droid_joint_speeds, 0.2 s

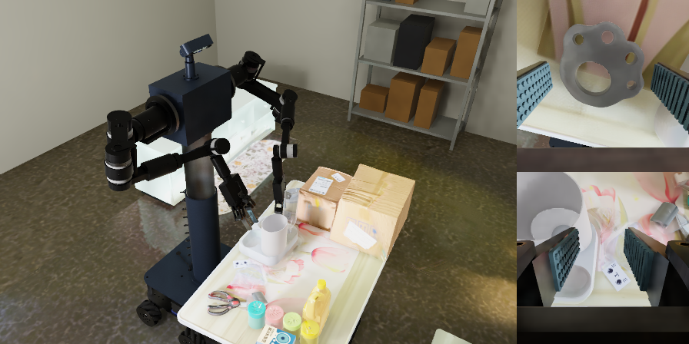R joints -10 47 -117 52 77 73, 422 -177 214, 50 5 -87, 10 -100 0, 41. L joints 28 72 -77 121 -76 94, 372 145 19, 10 4 -99, 37 -93 0, 83. Camera 1215 -1298 1400, -46 68 -56, 83 56 0

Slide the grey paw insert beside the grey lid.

[0.00, 0.00, 0.00, 0.00, 0.00, 0.00, 0.50, 0.06, 0.02, 0.07, 0.05, 0.05, 0.02, 0.00]
